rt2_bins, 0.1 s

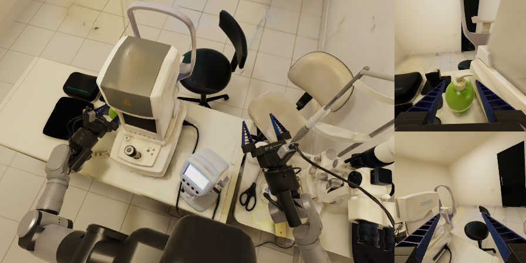R 486 -91 363, 80 55 23, 59 -78 -20, 103. L 485 500 120, 97 -18 -17, -18 -98 1, 76. Camera 139 11 1028, 35 10 -93, 28 -96 0

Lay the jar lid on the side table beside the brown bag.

0 128 128 128 128 128 128 0 118 130 141 128 128 128 65
